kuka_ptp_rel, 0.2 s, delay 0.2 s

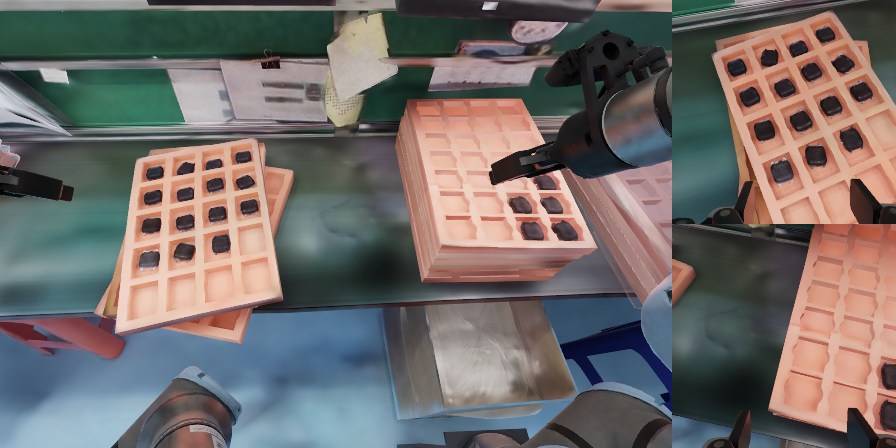R joints -62 -56 -114 -73 83 13, 395 -282 413, 46 10 -88, 22 -97 0, 68. L joints -39 -59 -112 -86 66 59, 393 398 396, 46 -10 -88, -20 -98 1, 68. Camera 82 -2 768, 54 -3 -84, -4 -100 2

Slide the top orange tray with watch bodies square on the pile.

R: PTP_REL {A1 0.75, A2 -6.44, A3 0.83, A4 5.16, A5 4.45, A6 -8.79}
R: GRIP(29.6)
L: PTP_REL {A1 0.01, A2 -6.18, A3 1.59, A4 -0.09, A5 -0.16, A6 9.48}
L: GRIP(29.2)
